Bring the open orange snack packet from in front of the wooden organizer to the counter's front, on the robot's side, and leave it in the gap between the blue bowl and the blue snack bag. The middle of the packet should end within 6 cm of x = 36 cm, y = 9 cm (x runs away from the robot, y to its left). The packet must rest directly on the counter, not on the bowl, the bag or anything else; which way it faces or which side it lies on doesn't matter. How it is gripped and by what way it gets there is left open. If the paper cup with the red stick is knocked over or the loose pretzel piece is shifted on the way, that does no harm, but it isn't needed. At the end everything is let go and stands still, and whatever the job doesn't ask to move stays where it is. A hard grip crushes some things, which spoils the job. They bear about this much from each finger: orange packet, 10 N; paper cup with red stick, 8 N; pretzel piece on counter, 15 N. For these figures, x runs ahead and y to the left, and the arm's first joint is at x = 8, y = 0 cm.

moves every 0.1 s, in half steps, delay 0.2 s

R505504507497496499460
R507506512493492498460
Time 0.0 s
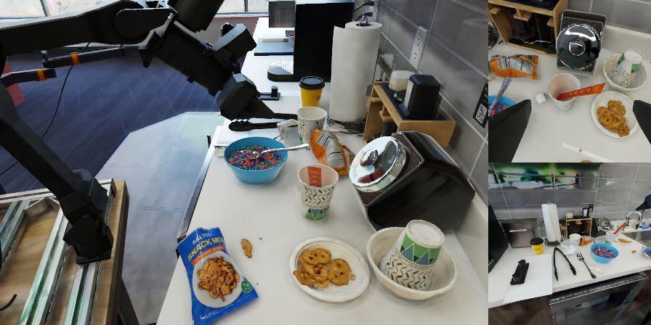C534 R510567382575564515523497403087

R516516526483482495460
R523522540476472494482
R536532557469460490500
R542538568462454489500
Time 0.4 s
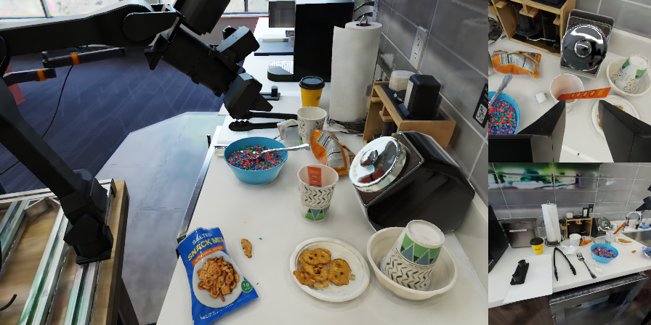C534 R512569386575564517531490406030

R545542575457450488500
R545542575457448488500
R546542577457448488500
R546542577457448486500
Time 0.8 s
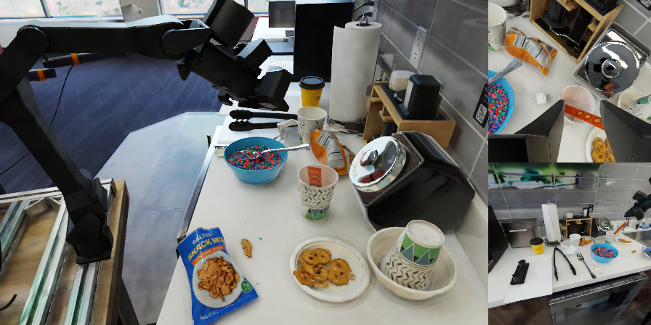C534 R520577399572565525558464427030

R546540577457448486500
R546542577457448486500
R546542577457446486500
R546542577457446488500
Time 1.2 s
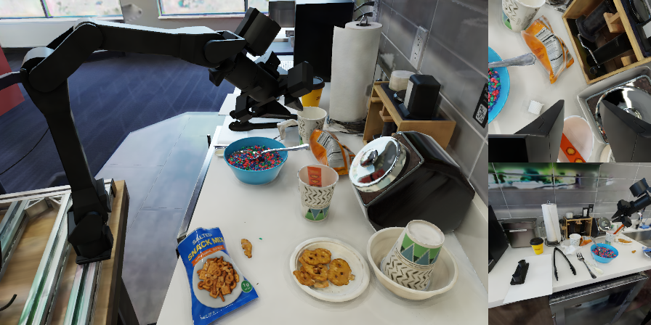C534 R530586414566568532575443466030

R547542574457448488500
R545546575457448486500
R547556568457448486500
R548562561457448488500
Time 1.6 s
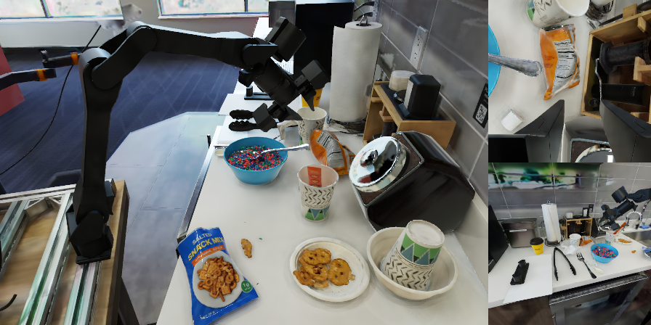C534 R539595430558574535575435514030

R545564545464456490500
R538562533471462490500
R525544521480476492500
R518528513488486496500
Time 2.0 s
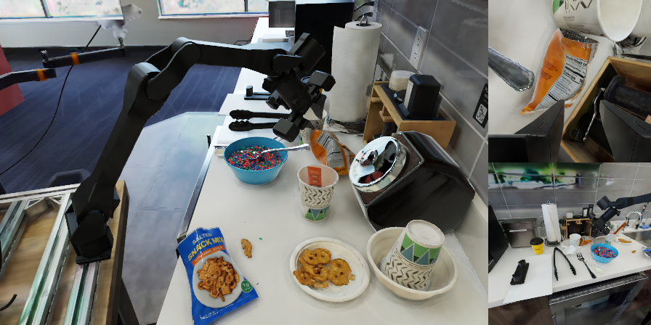C534 R548608441551579534558440554030

R508510504495494498500
R504502500
hold
hold
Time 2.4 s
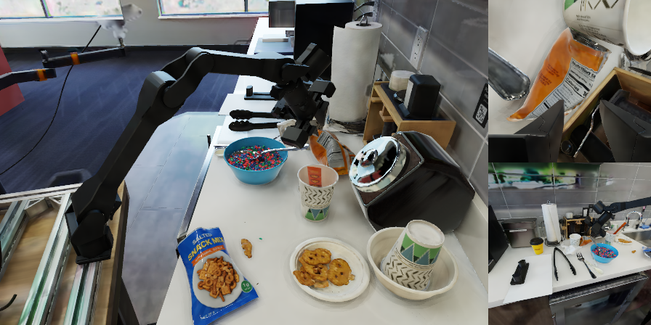C534 R551614444549581533551443564030

hold
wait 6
R505506502500494500500
R510512505499488498500
R519524512501484497500
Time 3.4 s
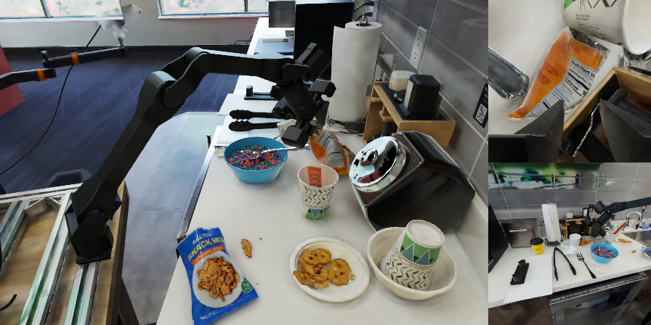C534 R551614444549581533551443564030

R526534518503480497500
R527534520501486497500
R524532519502492499500
R516526515
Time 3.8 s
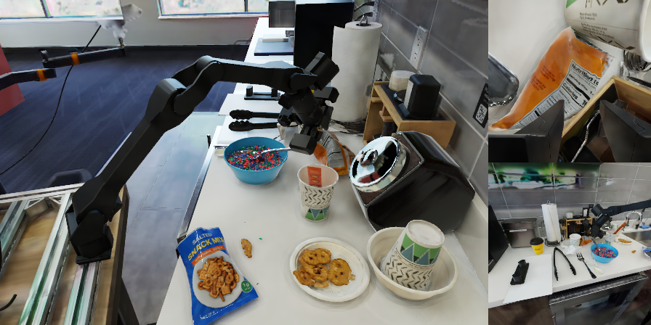C534 R555619446546580539543441569030

R513520512
R507512506500500500494
R501502504499500498494
R498502501500500500492
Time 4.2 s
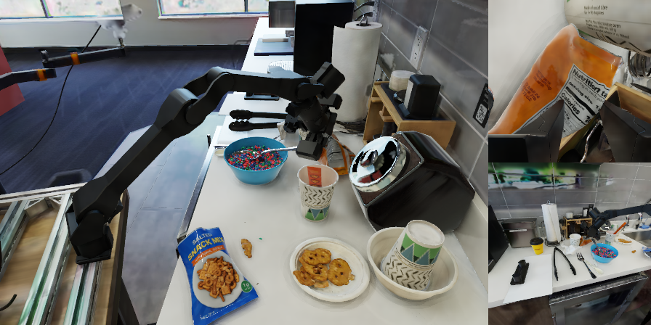C534 R558624449545579541541441569029

hold
R500500500500500500491
hold
hold
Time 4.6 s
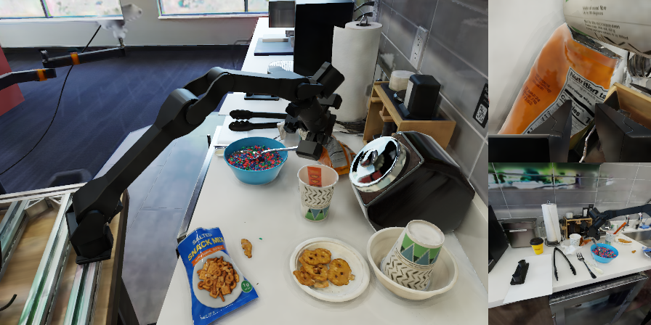C534 R558624449546579541541441569017

hold
hold
hold
R499500492500504500500
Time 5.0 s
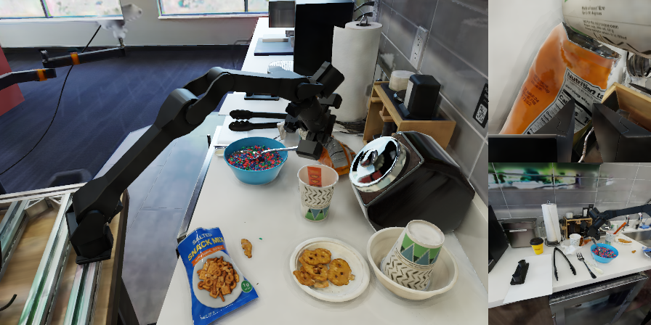C534 R558624449546579541541441569013

R497502482500510500500
R496504465501520502500
R496504450501528502500
R496504444501532502500
R496506444501532502500
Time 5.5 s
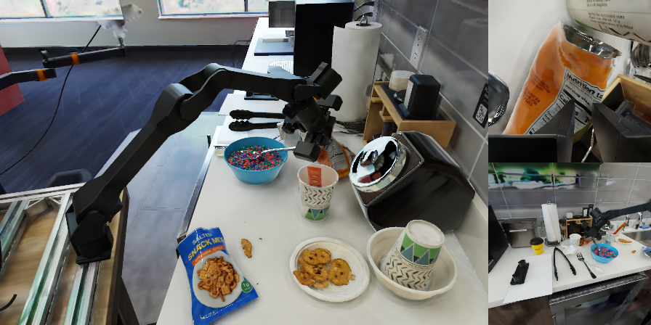C534 R557624445549579537547440565013

R497506456501524502500
R496504472500516500500
R497504486500506500500
R498502494
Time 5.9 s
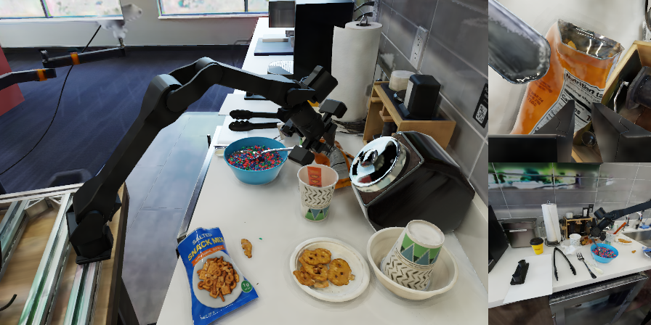C534 R557624435555579527558440555013

R499504498499500503540
R499504498499500503540
R504504494503512509540
R508502488509522518537
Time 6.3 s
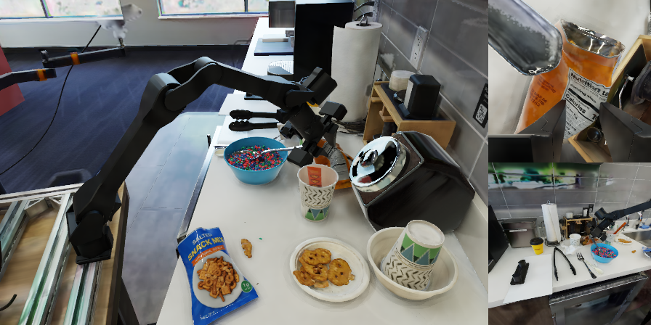C534 R556625433555579526560441554038

R512504485511528524524
R511506483510528526506
R507502491506516517500
R501500497502504506500
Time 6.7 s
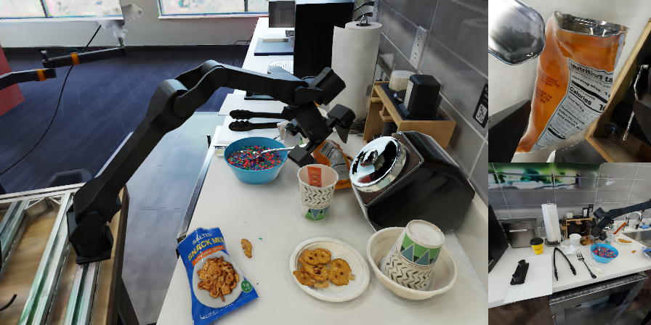C534 R558626431549585522574447542087

hold
hold
hold
hold
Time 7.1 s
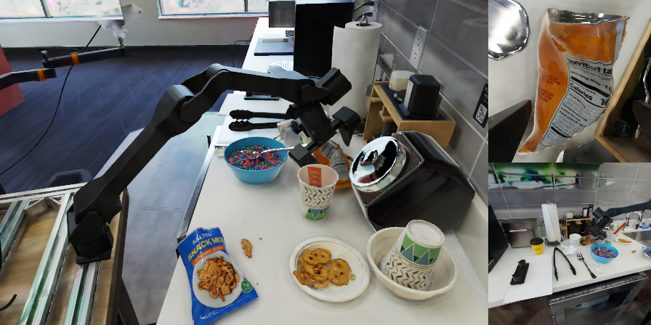C534 R558626430546586521578450537087

R504510500502502499500
R510522505502506499500
R512536508500506500500
R514544508500508500500
R510538505
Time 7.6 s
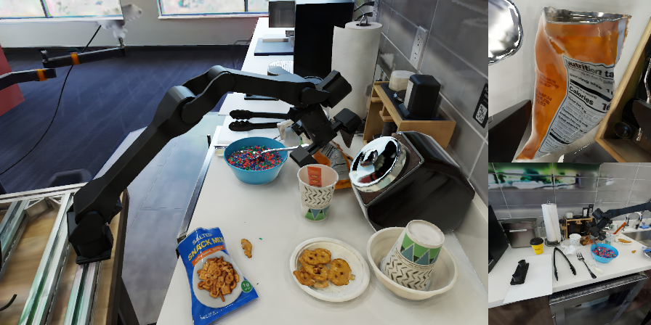C534 R559629430546586521579449535087

R507528502
R503514503
R501504502
R500502500501500502491
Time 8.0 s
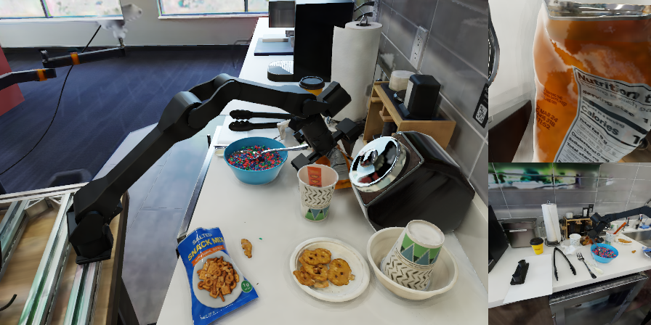C534 R561635431548586519579449533087

R498502501501500502491
hold
hold
hold
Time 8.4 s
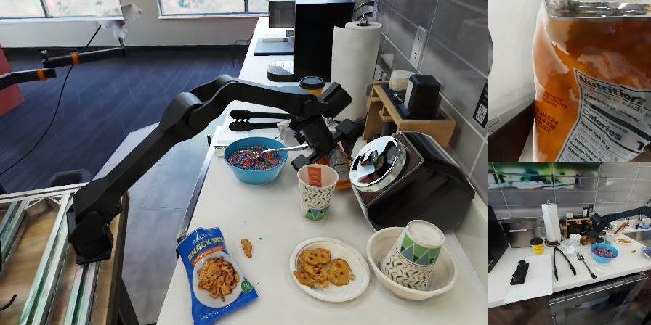C534 R561636431547586519580449533079

hold
R499492498
R498480501
R496454500
R492430501
R484412497501500497500
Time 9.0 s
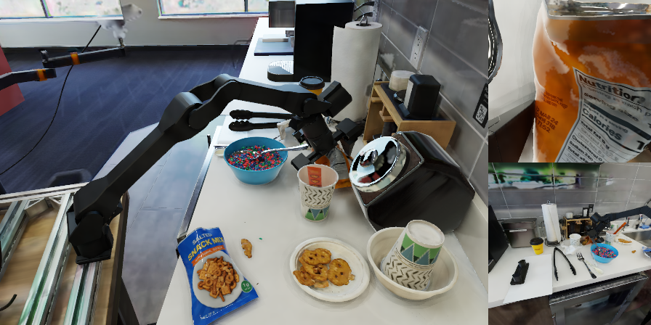C534 R560634431546587519580450533079

R478404498
R473414497501500497500
R473424497
R480448499501500497500
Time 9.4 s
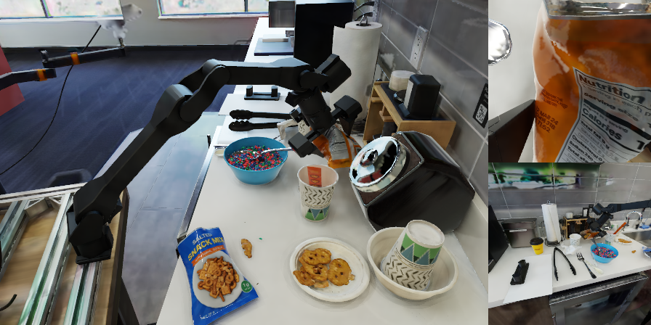C534 R557617431547586520579449533079

R487466500
R494486500
R500494500
hold
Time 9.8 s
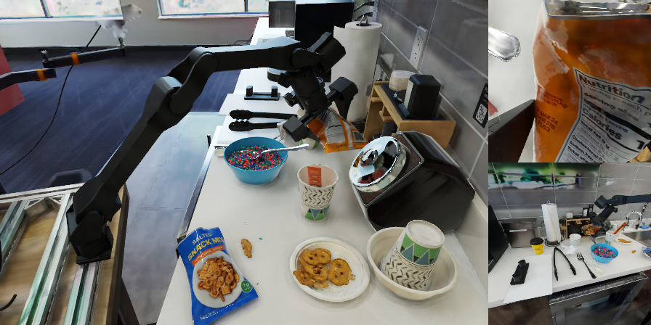C534 R554607431548585520579448533079

hold
hold
hold
R490500497
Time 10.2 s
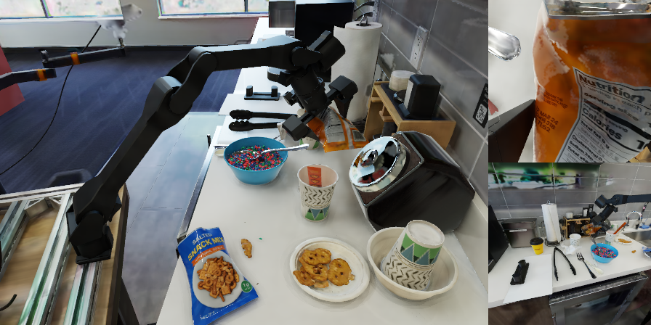C534 R554607431548585520579448533079

R479502495
R455502489500496500500
R435500486
R406502477500492500500
R388502473500490500500
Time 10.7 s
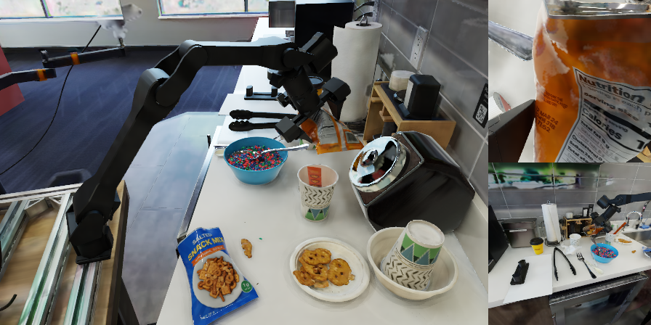C534 R548607429548585520578448533079

R375506463500488500500
R374508453500488500500
R374510442500486500500
R379510434498484501500
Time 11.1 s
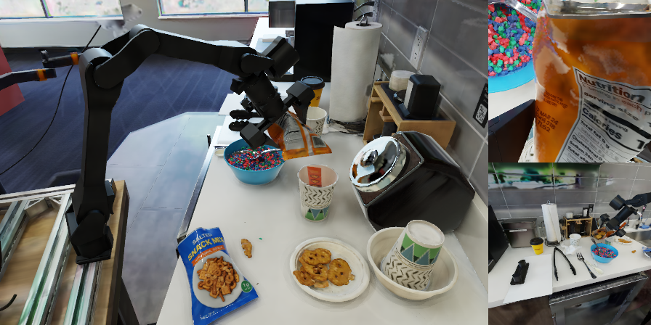C534 R525607423547585524576448539079

R382514429498484501500
R384514428498484501500
R394528433498486501500
R405538439500486500500
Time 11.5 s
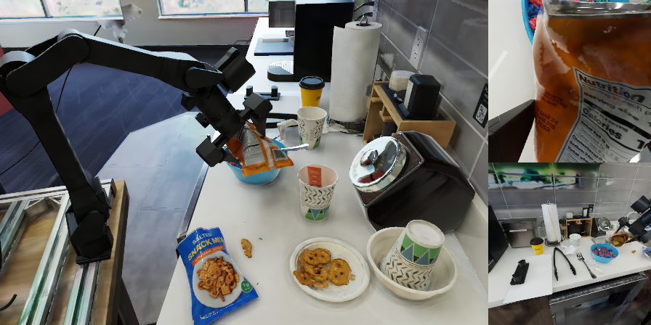C534 R501608410544585528572448547079

R441564462500490500500
R475586484
R494580496
R500564500
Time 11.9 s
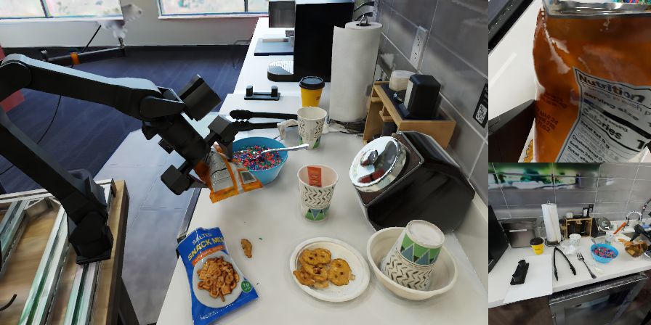C534 R485617400541586532568448553079

R500546500
R500536500
R500528500
R501524502
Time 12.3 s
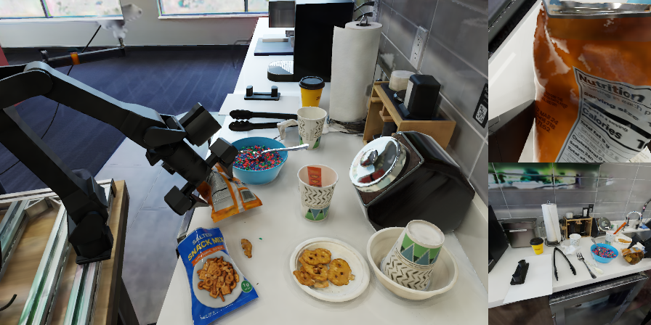C534 R485629400541585532567448552079

R500514500
R500506500
hold
hold
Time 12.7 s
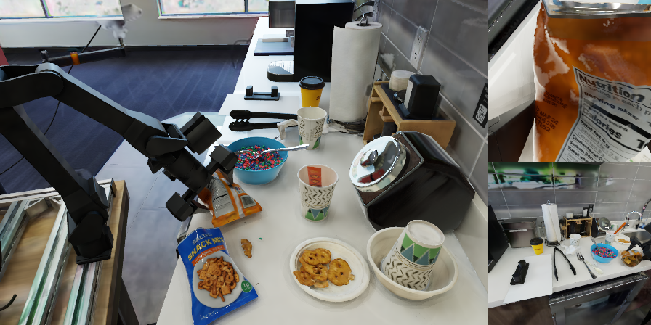C534 R485633400541585532567448553079

hold
R500500500500500500508
R500498500500500500508
R496490495
R491482493
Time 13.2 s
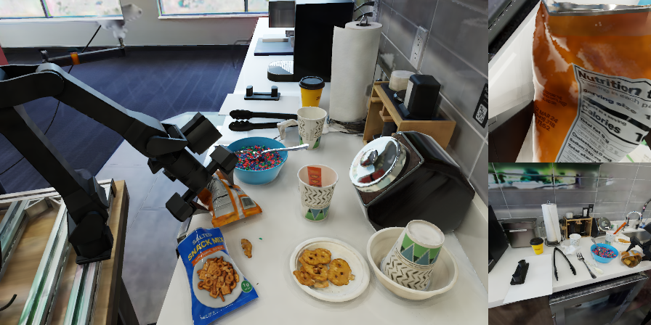C534 R485633400541585532567448553085

R484470487
R479460484
R475442477
R469430475
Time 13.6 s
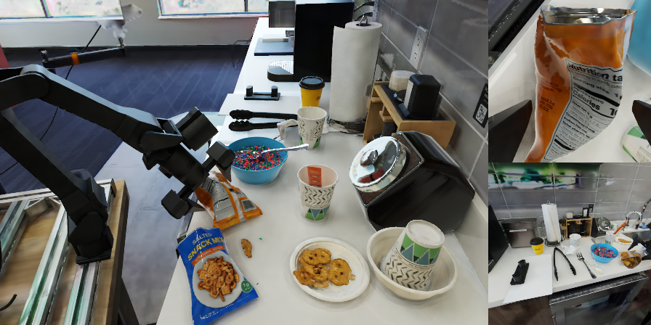C534 R482629398541585532568448552086

R475424479
R482424487
R491444493
R492466496
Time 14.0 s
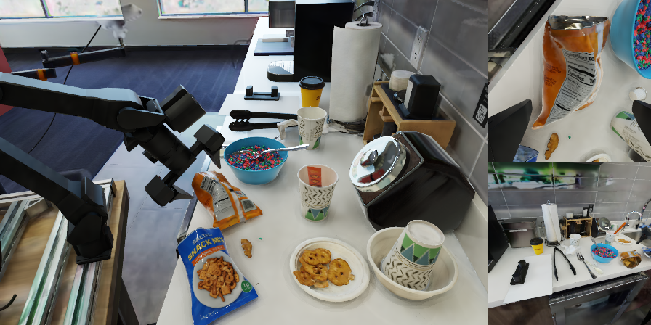C534 R478615394541585532568448552086

R497484499
R500492500
hold
hold
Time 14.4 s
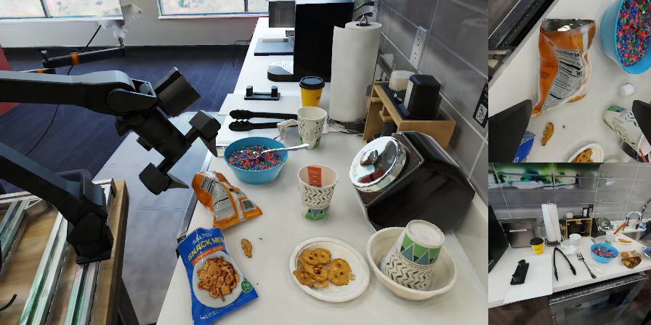C534 R477609394541585532568448552086

hold
hold
hold
hold
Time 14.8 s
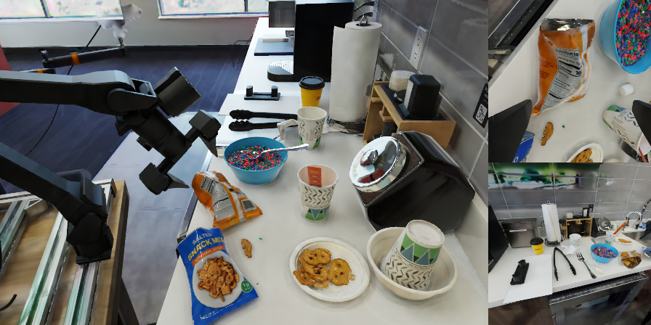C534 R477609393541585532568448552086

hold
hold
hold
hold
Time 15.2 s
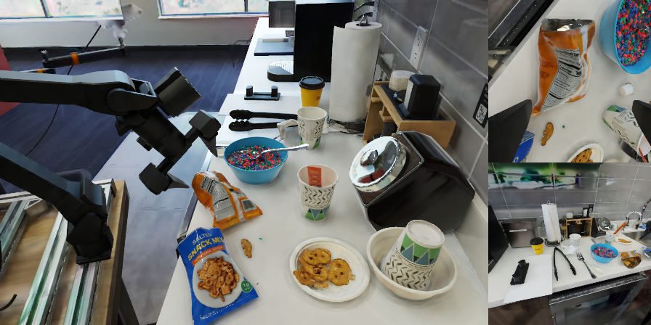C534 R477609394541585532568448552086

hold
hold
hold
hold
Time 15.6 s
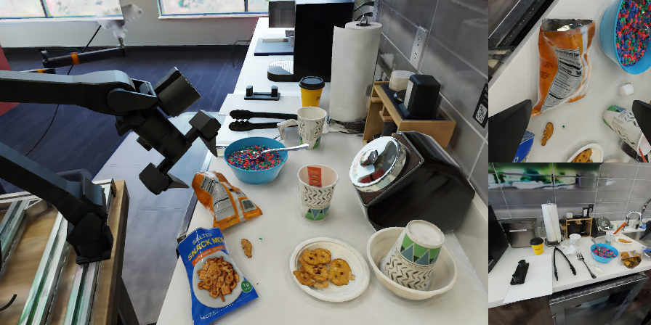C534 R477609394541585532568448552086

done
